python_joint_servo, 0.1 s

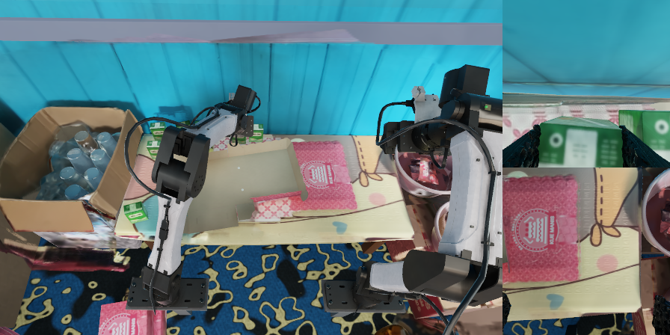R joints -14 77 99 -84 -5 -11, 277 -310 318, 47 -1 -88, -3 -100 0, 94. L joints -22 128 100 -29 -13 -19, 530 88 73, 57 0 -82, 0 -100 0, 49. Camera -147 49 854, 55 -1 -83, 1 -100 1
right.servo_j([-0.244, 1.352, 1.734, -1.464, -0.095, -0.199])
right.gripper.move(0.094)
left.servo_j([-0.380, 2.232, 1.742, -0.510, -0.218, -0.324])
left.gripper.move(0.049)

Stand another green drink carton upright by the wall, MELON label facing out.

left.servo_j([-0.376, 2.236, 1.735, -0.479, -0.245, -0.332])
left.gripper.move(0.042)
